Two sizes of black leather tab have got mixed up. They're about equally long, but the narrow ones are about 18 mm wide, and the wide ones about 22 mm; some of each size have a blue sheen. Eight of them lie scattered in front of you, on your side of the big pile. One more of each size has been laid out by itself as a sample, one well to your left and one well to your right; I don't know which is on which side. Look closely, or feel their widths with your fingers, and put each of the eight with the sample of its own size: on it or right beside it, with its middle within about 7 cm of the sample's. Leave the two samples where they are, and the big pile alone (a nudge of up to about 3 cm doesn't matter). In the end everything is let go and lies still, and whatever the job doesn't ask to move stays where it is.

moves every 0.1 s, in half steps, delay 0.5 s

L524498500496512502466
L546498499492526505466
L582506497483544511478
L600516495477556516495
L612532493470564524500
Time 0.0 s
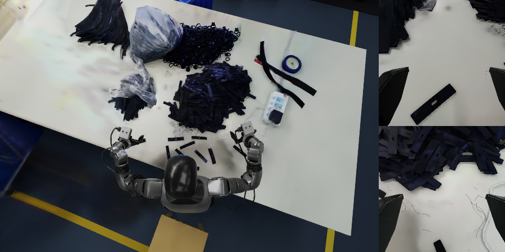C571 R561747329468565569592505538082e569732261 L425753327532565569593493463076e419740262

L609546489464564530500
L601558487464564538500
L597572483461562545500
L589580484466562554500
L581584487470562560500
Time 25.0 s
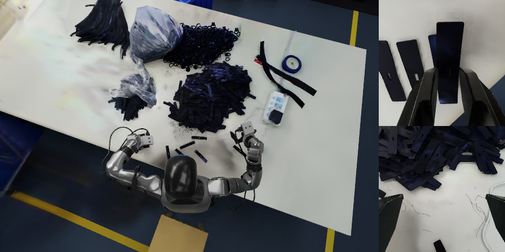C571 R561747329468565569592505538082e569732261 L423780312499600498525499403020e417710275

L498496506
hold
hold
hold
hold
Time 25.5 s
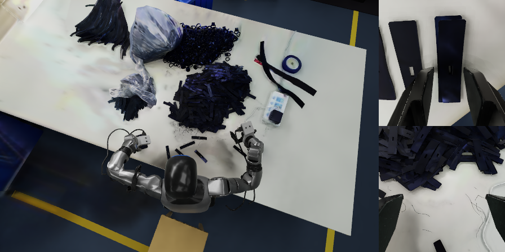C571 R561747329468565569592505538082e569732261 L421782312501600498529497404030e417713275

hold
hold
hold
hold
R476500500496488498462 L496470504
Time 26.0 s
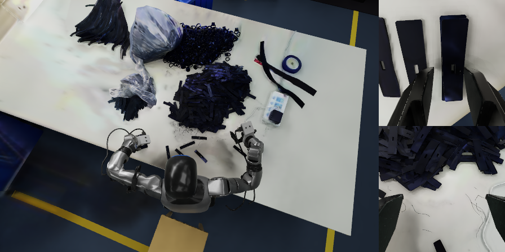C571 R561747329468565569592505538082e569732261 L421782312500600498529498404030e417713275

R452498499494476496462 L493440509
R416510498483456489475 L479406517500500500521
R395526493475444486494 L467394522500500500521
R389546489468438476500 L461420523500500500512
R393562487464436470500 L463452520
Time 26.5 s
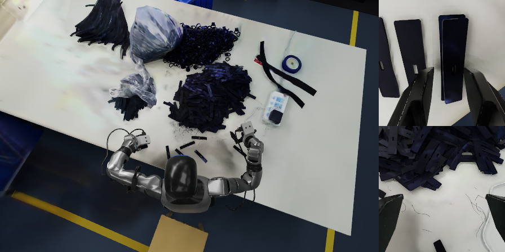C571 R561747329468565569592504539069e569731263 L421781312500600498528498404030e417711274

R401574487463438462500 L479480511
R413584486463440454500 L493490509
R419592485466440446500 L500496504
R425600485468440440500 L502496504
R435592490478442437500 L502496504
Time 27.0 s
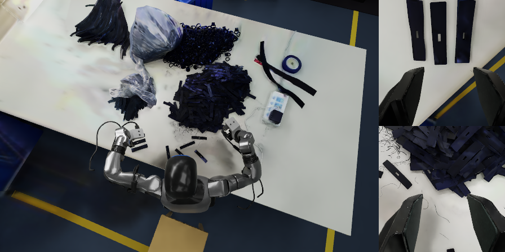C571 R539750330454579542569502572044e567725273 L414764316500600499529499404050e416707272

R449588493486446435500 L502496504
R468562500495460448500 L502498504
R484542505499472462500
R501518508503488480500
R499502508503494490500
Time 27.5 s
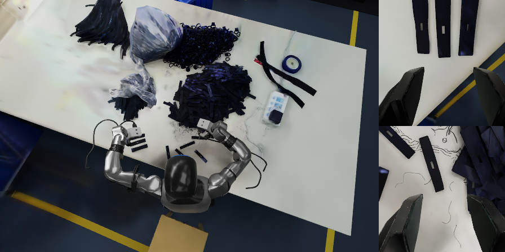C571 R517767328476597504528503596044e554721292 L413763317500600499528499404050e416707273

R499494508
R497492510
R497492510
R497492510
R496494506
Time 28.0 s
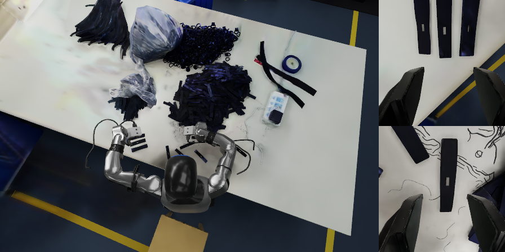C571 R512777326500600496508504600044e541721300 L413762317500600499528499404050e417707273

R498498504
hold
hold
hold
R498504500
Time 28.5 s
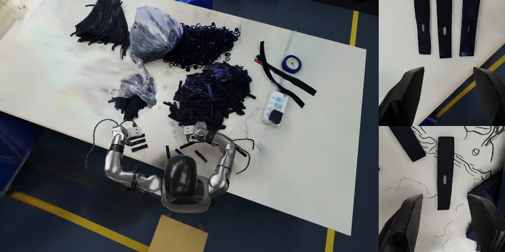C571 R512776327502600498507502600044e540721300 L413762318500600499528499404050e417707273

R496510500
R496516500
R500516500
R500516498
R500518498
R500518496
R502520498
R502520498
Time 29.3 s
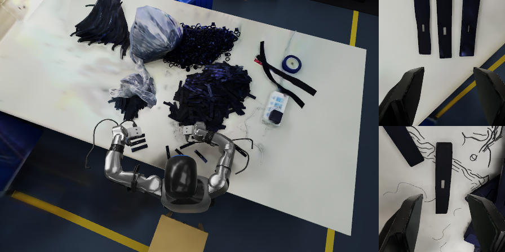C571 R511778328501600499507501600044e539721300 L413762318500600499528499404050e417707273

R502518498
R502516498
R502514498
R502516496
R502516496
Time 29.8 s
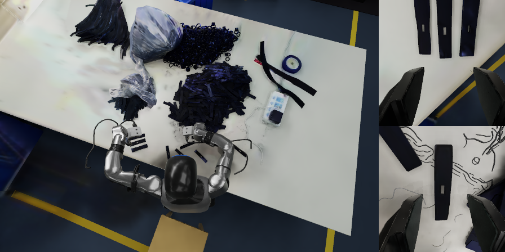C571 R511781328501600499507501600044e538723300 L413762318500600499528499404050e417707273

R502516496
R502516498
R502516498
R500500500500500500500
R500500500
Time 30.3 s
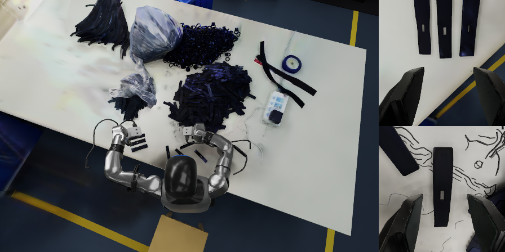C571 R511783328501600499507501600044e538725299 L413762318500600499528499404050e417707273

hold
hold
R502502498500500500464
R500502498500500500464
R500502498500500500478
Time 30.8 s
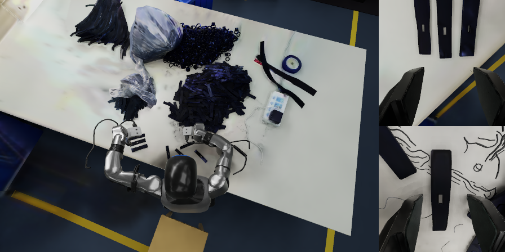C571 R511783329501600499507501600044e537725299 L413762318500600499528499404050e417707273

R502502498500500500492
R502502498498500500492
R500502498498500500492
R502474500
R502446500
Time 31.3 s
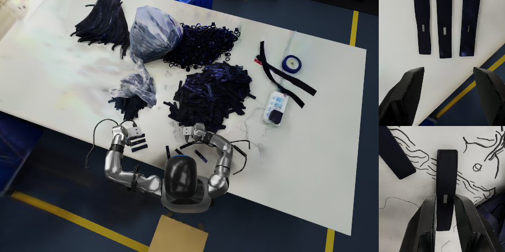C571 R511783329501600500507500600016e537725299 L413762318500600499528499404050e417707273

R498452498
R494476494
R496494494
R498496498
R498496500
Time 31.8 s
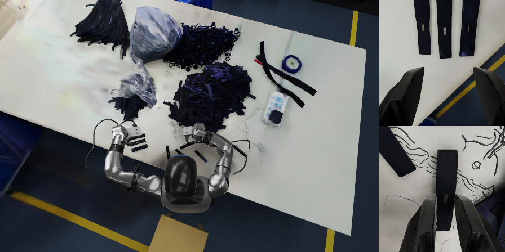C571 R512780329502600500507500600016e538724299 L413762318500600499528499404050e417707273

R498496502
R498496502
R498496502
hold
hold
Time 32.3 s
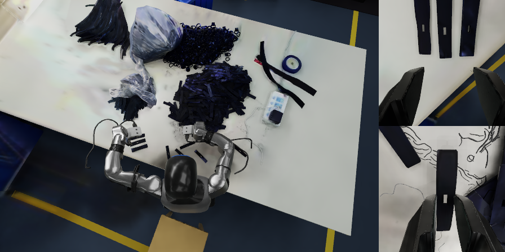C571 R511777329502600499507501600016e538721300 L413762318500600499528499404050e417707273

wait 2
R529496484500510500490
R560492470500520500490
R601490445500532500490
R620490430500538502490
R629492421500542504490
R629492423502542504490
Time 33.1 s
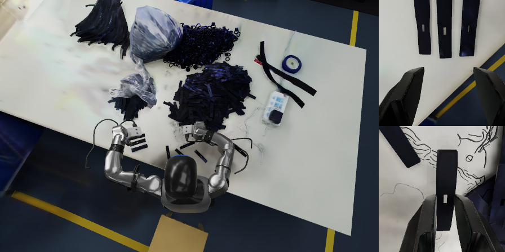C571 R515776328502600499511501599016e544721297 L413762318500600499528499404050e417707273

R623500428502540504490
R624504434504540504490
R601516451506534506490
R586524466506530504490
R549530491508520503490
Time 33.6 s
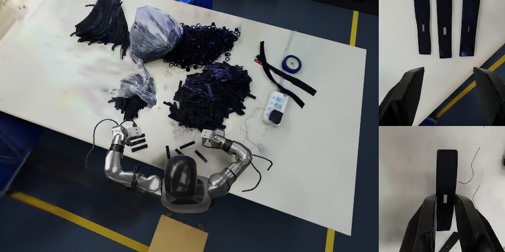C571 R546775311503600496544502590016e563720282 L413762318500600499528499404050e417707273

R532530498506516502490
R512520499502508502514
R508512493498504500510
R505506490498502498507
R503506490
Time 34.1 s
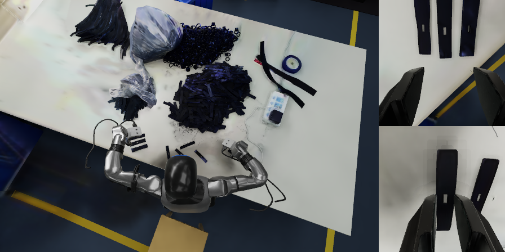C571 R566780301500600498565502576016e572718265 L413762318500600499528499404050e417707273

R503506490
R501506490
R501504492
R500504494
R500502496
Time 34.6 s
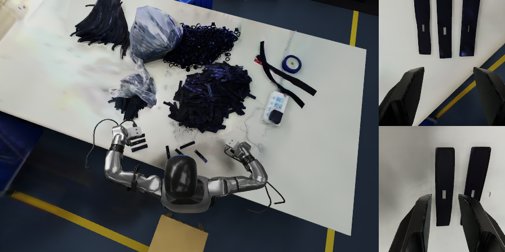C571 R567782301500600499567500575026e572719264 L413762318500600499528499404050e417707273

hold
hold
hold
hold
R482476503500488500500
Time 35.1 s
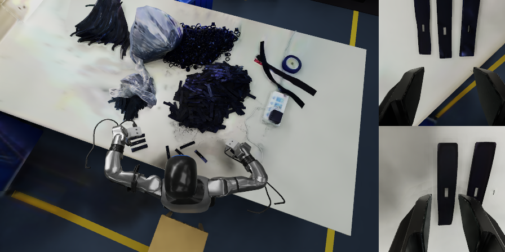C571 R567783300500600498567501574026e572718264 L413762318500600499528499404050e417707273

R464454508500474500500
R419446519500456500517
R383458522498444500517
R363476519498438498510
R365488515496438494500
R369502515495438492500
R369506519495438492500
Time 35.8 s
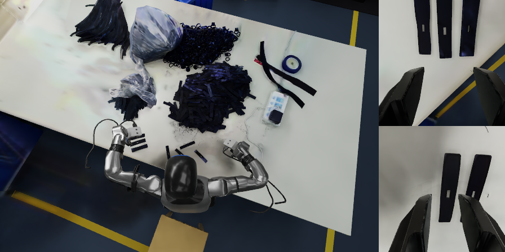C571 R557775304499600500552501585038e570718270 L413762318500600499528499404050e417707273

R371512523497440492500
R369514527497440492500
R376516532502442494500
R384518534502446494500
R412514528502458496500
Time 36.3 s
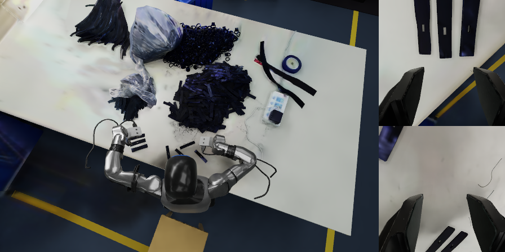C571 R522772310498600499504501600043e556720289 L413762318500600499528499404050e417707273

R442510528504472496500
R473502518504486498500
R487498515506492500500
R495494510506496500500
R497494510506498500500
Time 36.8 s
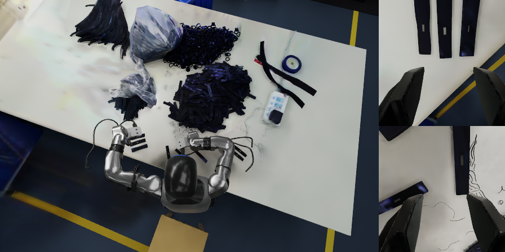C571 R497775314500600497465503594043e537720301 L413762318500600499528499404050e417707273

R497494510
R497494510
R497494508
R498496502
hold
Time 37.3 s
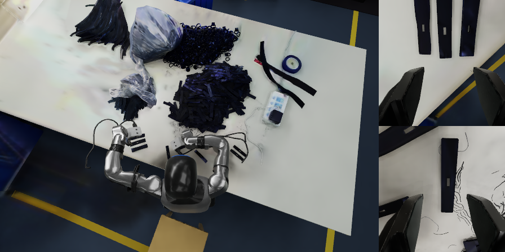C571 R494776316501600497461504592043e532720302 L413762318500600499528499404050e417707273

hold
hold
hold
R496518500
R494536500
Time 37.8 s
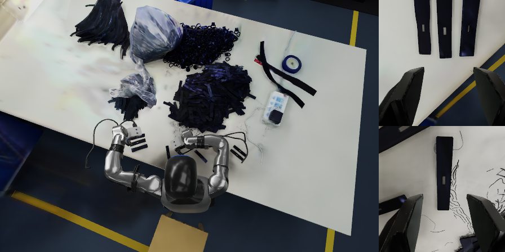C571 R494776317501600499461502592043e531720302 L413762318500600499528499404050e417707273

R496544500
R500542500500500498500
R502530502
R504524502
R504516500498500500465
R502510498498500500465
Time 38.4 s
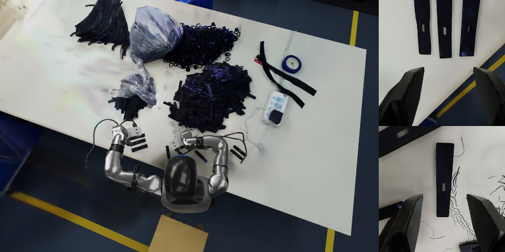C571 R493780317501600499460501592043e530722301 L413762318500600499528499404050e417707273

R502508496498500500478
R502508494498500500492
R502508494498500500492
R502508494498500500492
R502476494
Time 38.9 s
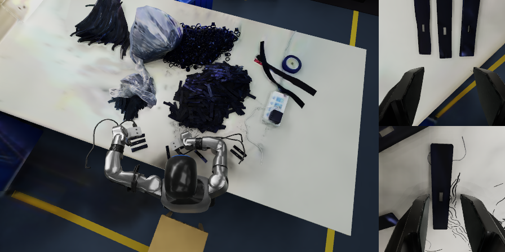C571 R493783317501600500459501591016e530724301 L413762318500600499528499404050e417707273

R504444494
R500448494
R497472492
R497494492
R498496496
hold
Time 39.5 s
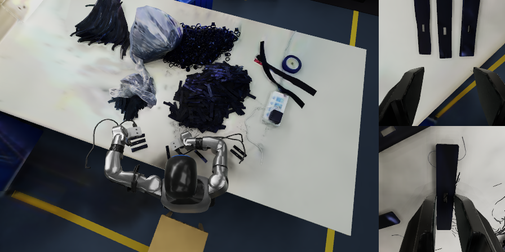C571 R493780318502600501459500591016e530724301 L413762318500600499528499404050e417707273

hold
hold
hold
hold
R532496494500514500490
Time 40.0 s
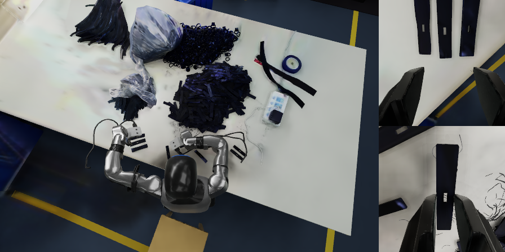C571 R493777317502600500459501591016e531720302 L413762318500600499528499404050e417707273

R563494488500528500490
R609492475500546500490
R632490463500556500490
R648490460500564500490
R641490456500562502490
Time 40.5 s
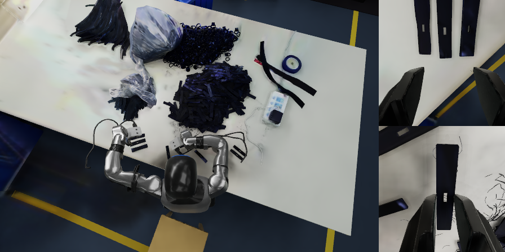C571 R496776317502600499464501593016e537721300 L413762318500600499528499404050e417707273

R644492462502564502490
R642494466502564502490
R640500471502564502490
R639506477504562504490
R619518484506554504490
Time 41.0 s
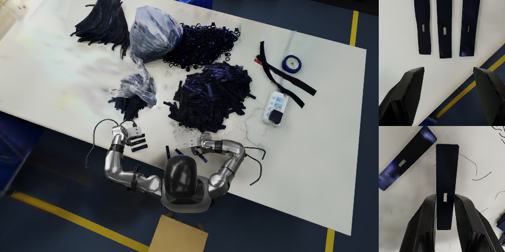C571 R526775310503600497506502600016e555720290 L413762318500600499528499404050e417707273

R600524493508546503490
R560526504508532501490
R538528503504524500490
R516520501500512500514
R511512491498506498510
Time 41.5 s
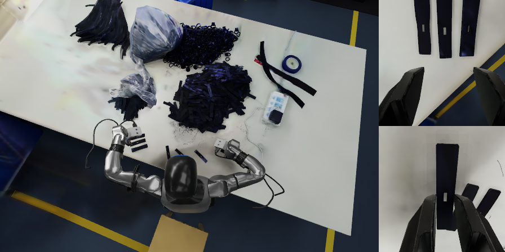C571 R560778300501600495556504583016e571718269 L413762318500600499528499404050e417707273

R509506489498502498506
R507506489
R505504492
R505504490
R505502492
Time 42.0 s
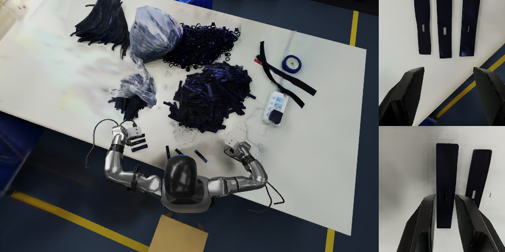C571 R566781301499600498566501575026e572719264 L413762318500600499528499404050e417707273

R504502496
hold
hold
hold
R498488498498482500500
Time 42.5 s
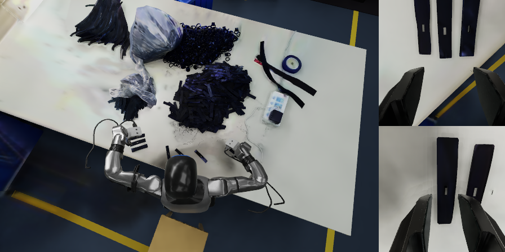C571 R567782300500600498566502575026e572719263 L413762318500600499528499404050e417707273

R494476498500464500500
R478466497500436500518
R462464501500416502518
R446470500500406502510
R442478498498404500500
R436484498500402500500
R440488498500402500500
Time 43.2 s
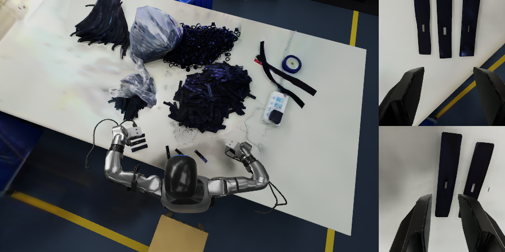C571 R566778300501600498552502585033e573715263 L413762318500600499528499404050e417707273

R442494496500404500500
R440496498500404498500
R438500496498404498500
R440500496500404498500
R443504492498404498500
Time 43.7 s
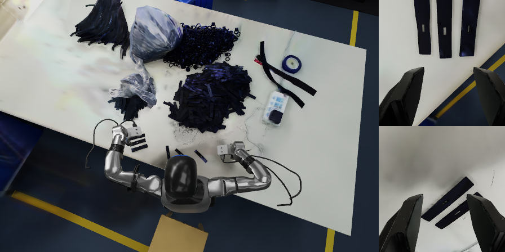C571 R553772301500600498484502599043e573710263 L413762318500600499528499404050e417707273

R445506492498404498500
R443508494500404498500
R444508496500404498500e476518554
R445510494500406496500e470512558
R449514489496406494500
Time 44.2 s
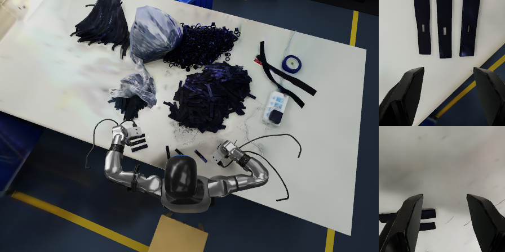C571 R539771301500600500423500564043e571714269 L413762318500600499528499404050e417707273

R445518484494406496500
R447514491498406496500
R452514495500410496500e450500559
R454514495500414496500e446492558
R469514492498436496500
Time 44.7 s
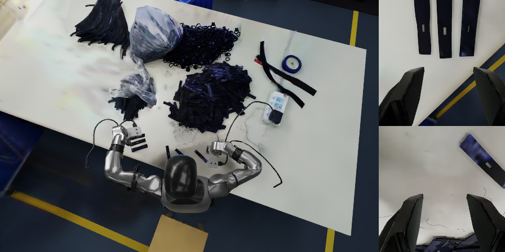C571 R525772300499600501400500497043e566719279 L413762318500600499528499404050e417707273

R479514489496454496500
R492508499498478498500
R494502500500488500500
hold
R494498500
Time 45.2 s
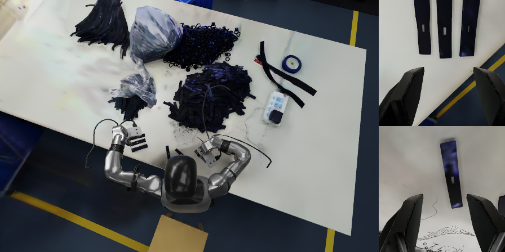C571 R513774299499600501422500438043e557722290 L413762318500600499528499404050e417707273

R494498500
R494498500
R496498500
hold
hold
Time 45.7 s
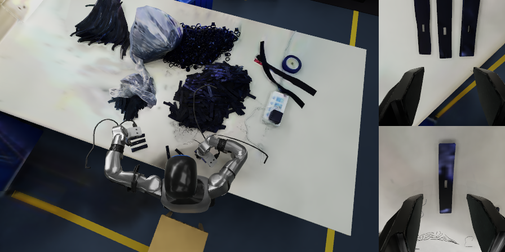C571 R513776298500600500428500431043e554722292 L413762318500600499528499404050e417707273

hold
R498518498
R498536496
R500544500
R500538504
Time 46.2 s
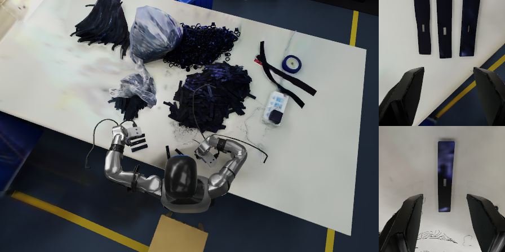C571 R513775298500600500428500430043e553723292 L413762318500600499528499404050e417707273

R500528506
R502522504e496506500
R502512504500502498465e498498502
R504506502500502498465
R504506496498502498478
R504506494498502498492
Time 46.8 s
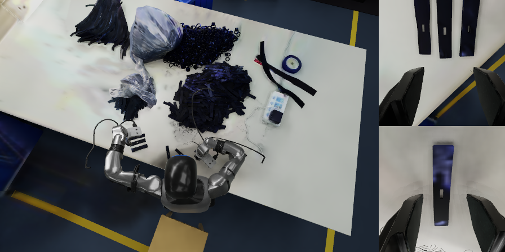C571 R512783298500600500429500429043e552727292 L413762318500600499528499404050e417707273

R504506494498502498492
R504506494498502498492
R504474494
R504442494
R499448492
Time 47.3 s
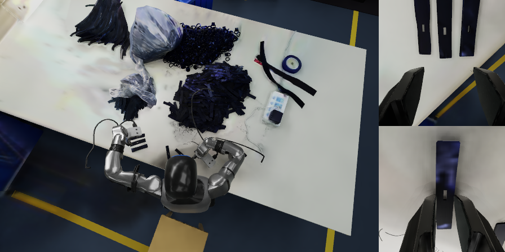C571 R512783299500600501429501429016e552726292 L413762318500600499528499404050e417707273

R499478488
R499498490
R502500496
hold
hold
R528496504
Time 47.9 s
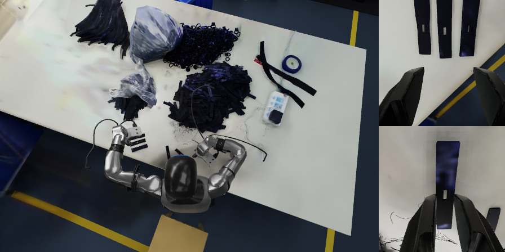C571 R512776298501600501429501429016e553722293 L413762318500600499528499404050e417707273

R555494512500498500490
R594490522
R618488530502494502490
R637488537504494500490
R639490541504492498490
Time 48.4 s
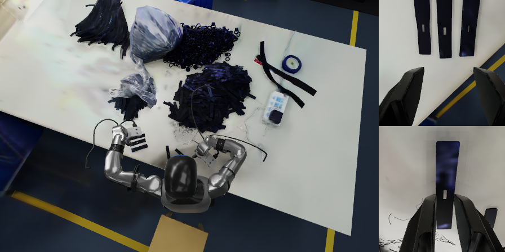C571 R515776298501600499428500430017e556721290 L413762318500600499528499404050e417707273

R652492550509494491490
R654496550508492493490
R655512538504488496490
R653542504488492499490
R668556489487502493490
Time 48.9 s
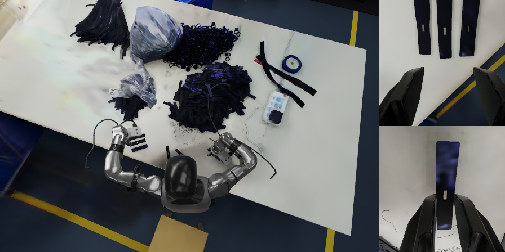C571 R537775301497600497430496429017e564715283 L413762318500600499528499404050e417707273

R652556488489500491490
R592544494495498492490
R551530509502496494490
R528512506502498494514
R518504503502500496510
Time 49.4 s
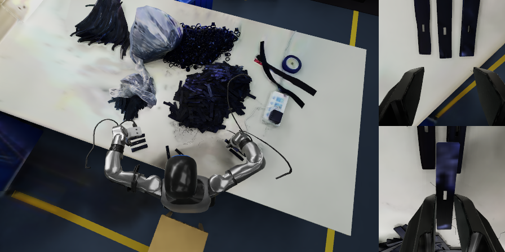C571 R567777311497600500432498426016e564700282 L413762318500600499528499404050e417707273

R512498503502500496507
R512498501
R514498499
R514498499
R514498499
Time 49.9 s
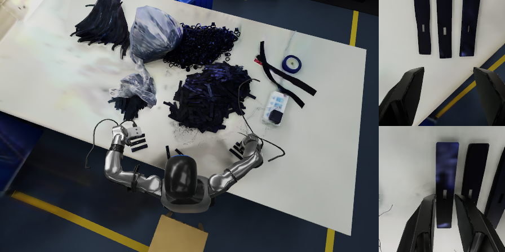C571 R574783311498600499434498425026e563704285 L413762318500600499528499404050e417707273

R510500497
R506500498
R504500498
hold
hold
